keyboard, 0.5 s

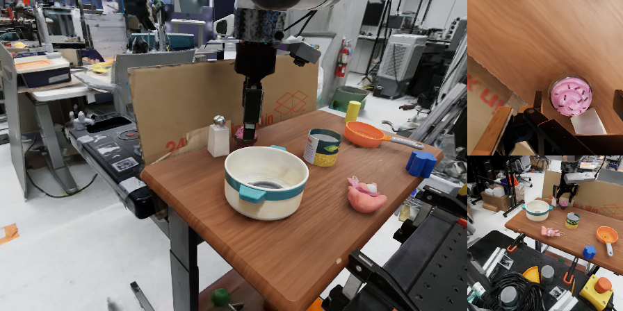R 44 217 512, 0 100 0, -4 0 -100, 76. Camera 264, 3 48 88, 100 -6 0

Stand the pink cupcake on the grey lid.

> d2 f7 s1 x1
